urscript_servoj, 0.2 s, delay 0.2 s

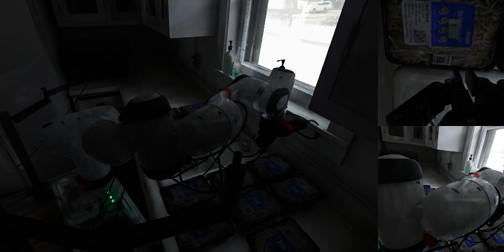R joints -86 76 90 -90 -74 90 -74, 578 -340 125, -1 3 -100, -98 19 2, 13. Camera -92 -675 673, 54 66 -53, 78 -63 0
servoj([-1.4980, 1.3187, 1.5732, -1.5666, -1.2970, 1.5711, -1.2985])
rq_move(216)

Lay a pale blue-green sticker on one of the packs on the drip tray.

servoj([-1.5323, 1.2731, 1.6461, -1.7292, -1.2463, 1.5280, -1.2612])
rq_move(233)
